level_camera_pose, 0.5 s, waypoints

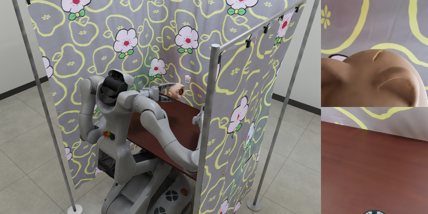R 252 1127 1480, -1 61 80, 97 19 -14, 1. L 89 961 1584, 95 8 30, 0 -97 24, 102. Camera 1236, 0 56 83, 100 0 0
R563782620499561580597519486001 L522740646595508530500403524102

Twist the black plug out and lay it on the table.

R569801617513575564598501479000 L522740646595508530500403524062
